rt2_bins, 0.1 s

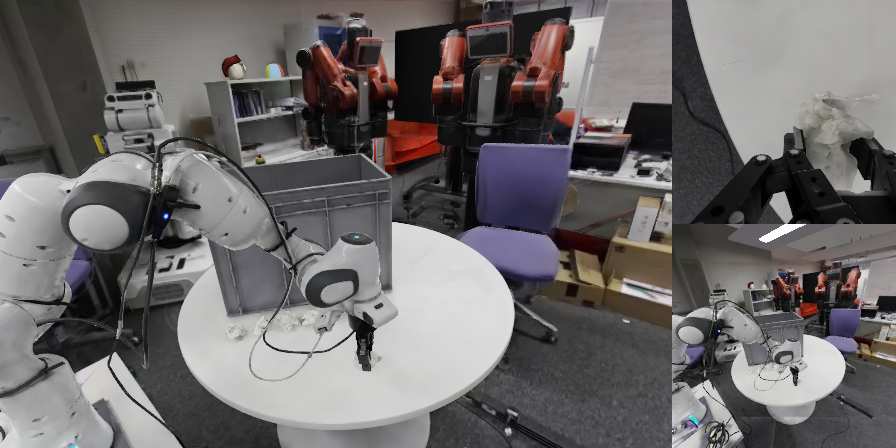R 564 -334 83, 2 -1 -100, 83 55 1, 40. Camera 63 -768 745, 64 65 -40, 69 -72 -7

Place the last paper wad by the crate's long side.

0 137 136 130 130 127 136 255
